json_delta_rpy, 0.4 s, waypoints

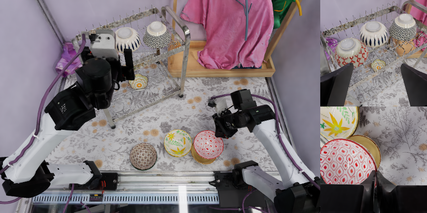R 161 -207 149, 23 46 -86, 66 -72 -21, 3. L 270 155 474, 99 -6 -11, -6 -100 -2, 81. Camera -181 12 965, 50 1 -87, 0 -100 -1

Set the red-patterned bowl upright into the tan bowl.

{"right": {"position": {"x": -0.8, "y": 4.7, "z": -57.0}, "rotation": {"roll": 1.4, "pitch": 1.9, "yaw": 0.1}, "grip": 0.00}, "left": {"grip": 0.90}}
